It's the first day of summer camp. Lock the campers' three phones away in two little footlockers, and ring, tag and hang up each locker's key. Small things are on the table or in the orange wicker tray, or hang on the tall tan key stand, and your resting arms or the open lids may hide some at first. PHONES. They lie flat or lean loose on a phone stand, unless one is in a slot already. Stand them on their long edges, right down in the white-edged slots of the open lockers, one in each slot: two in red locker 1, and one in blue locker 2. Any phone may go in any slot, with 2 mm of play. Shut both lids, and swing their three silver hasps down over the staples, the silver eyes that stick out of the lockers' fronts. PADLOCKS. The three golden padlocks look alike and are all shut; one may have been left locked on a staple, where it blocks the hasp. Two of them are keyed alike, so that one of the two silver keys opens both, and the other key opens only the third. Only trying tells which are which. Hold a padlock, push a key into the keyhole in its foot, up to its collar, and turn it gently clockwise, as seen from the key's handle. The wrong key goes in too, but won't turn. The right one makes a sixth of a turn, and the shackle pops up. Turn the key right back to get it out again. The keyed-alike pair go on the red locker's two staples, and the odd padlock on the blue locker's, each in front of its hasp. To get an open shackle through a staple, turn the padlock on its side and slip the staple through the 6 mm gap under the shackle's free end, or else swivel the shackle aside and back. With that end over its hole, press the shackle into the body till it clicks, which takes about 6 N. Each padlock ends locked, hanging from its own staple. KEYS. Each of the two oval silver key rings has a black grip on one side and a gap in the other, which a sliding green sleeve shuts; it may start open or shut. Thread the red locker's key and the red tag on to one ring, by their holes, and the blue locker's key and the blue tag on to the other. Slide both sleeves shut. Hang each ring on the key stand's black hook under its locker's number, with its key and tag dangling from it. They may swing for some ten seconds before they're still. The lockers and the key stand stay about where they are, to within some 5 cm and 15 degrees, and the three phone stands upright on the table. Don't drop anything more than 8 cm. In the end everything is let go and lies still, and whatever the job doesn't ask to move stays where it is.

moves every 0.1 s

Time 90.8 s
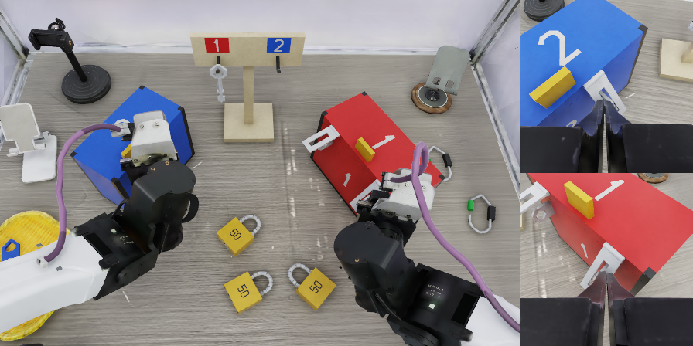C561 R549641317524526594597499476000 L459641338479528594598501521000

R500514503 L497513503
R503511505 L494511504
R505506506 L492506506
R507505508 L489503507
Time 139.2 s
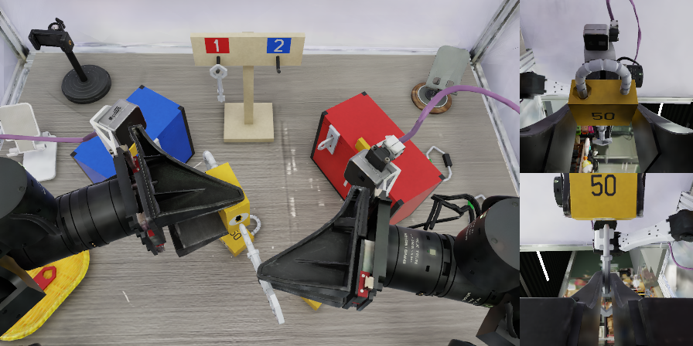C561 R502585274402503522503600499007 L496586291593500537499400501054

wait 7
R500499500
hold
hold
hold
hold
hold
L501500498500501500490
L502500495500502500490
L504500493500503500490
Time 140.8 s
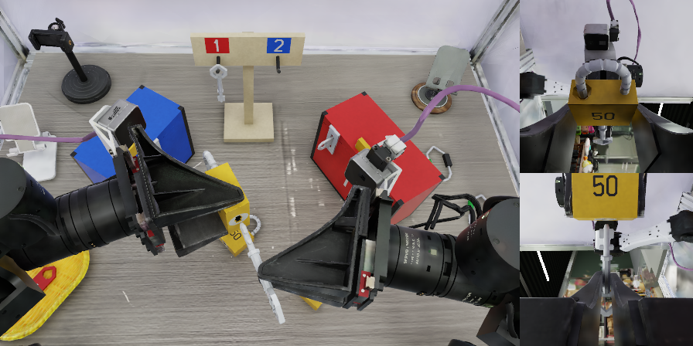C561 R502585274402502522502600500007 L496586291593500537499400501054

L505500491500504500490
L504500492500503500490
L504500492500503500490
L504500492500503500490
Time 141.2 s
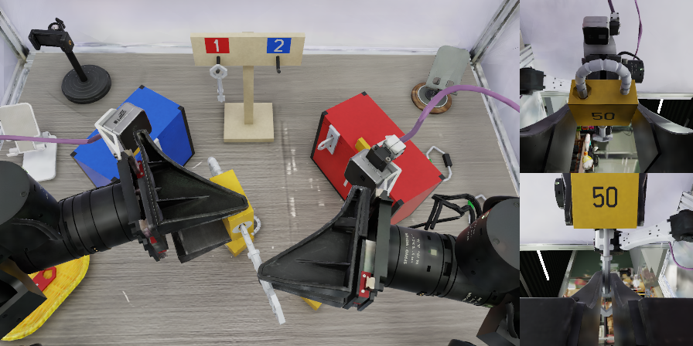C561 R502585274402502522502600500007 L497586289594500535499400501054

L504500493
L504500492500503500490
L504500491500504500490
L503500493500503500490
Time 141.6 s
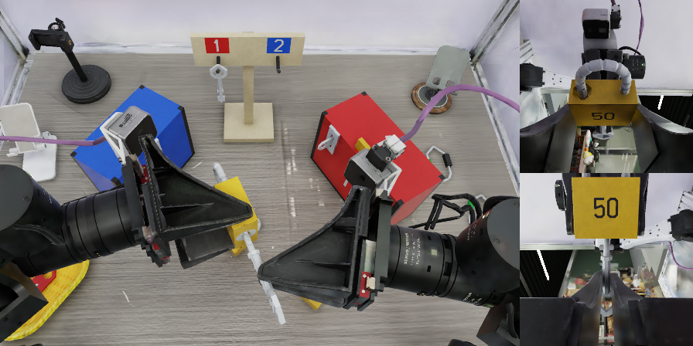C561 R502585273402502521502600500007 L498586287595500532499400501054

L504500492500503500490
L505500490500504500490
L504500491500504500490
L504500492500503500490
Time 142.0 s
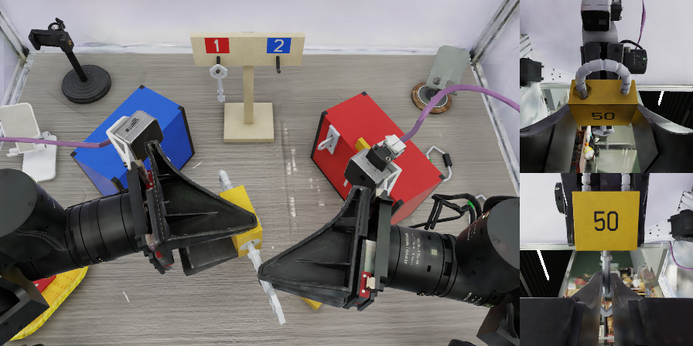C561 R502585273402502521502600500007 L499586285596500529499400501054

L504500492500503500490
L503500493500503500490
L502500495
hold
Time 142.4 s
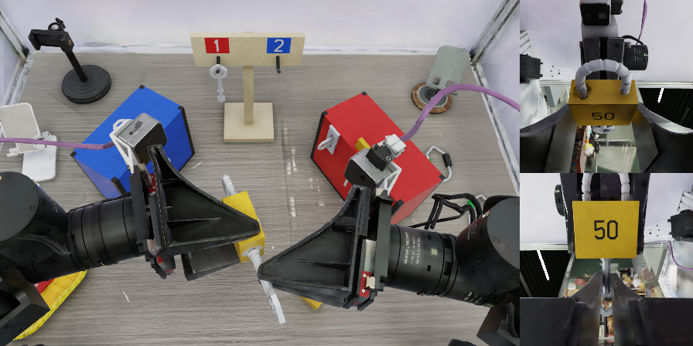C561 R502585274402502522502600500007 L500586283596499528499400501054

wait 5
R500500500500500501494 L501500499500501499490
R500500500499500502494 L501500499500501497490
R500500500499500504494 L501500499501501496490
R500500500498500505494 L501500499502501494490
R500503500497500506494 L501503499501501493490
R500506500497500506494 L501506499500501493490
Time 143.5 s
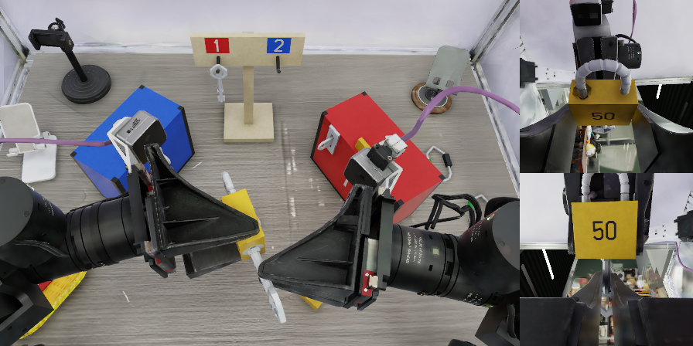C561 R502584274402498522498600499007 L500584283596494527494400497054

R499506500497500506494 L501506499500501492490
R499504500497500507494 L500504500501501491490
R499504501496500510494 L500503500502501488490
R500504502494501513494 L500503499503501485490
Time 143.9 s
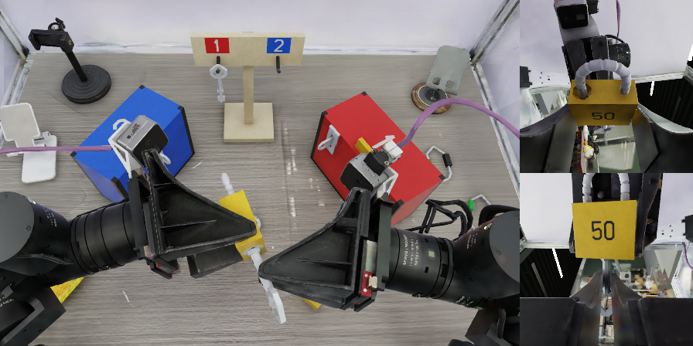C561 R502584274403494521493600497007 L500584283595486527488401494054

R500504502493501517494 L500502499504501482490
R500501502492501521494 L500500499505501480490
R500499501491501523494 L500497498506502479490
R500497499491500524494 L499497496506502479490
